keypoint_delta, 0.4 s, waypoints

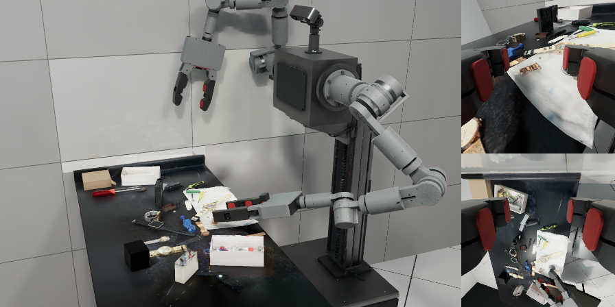R -178 551 2144, -25 96 -12, 90 28 35, 106. L -26 829 1647, -90 28 34, 40 19 90, 106. Camera 870, 0 34 94, 100 0 0

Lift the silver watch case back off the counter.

R499499501499500501499500501 L500503501497498496501499504
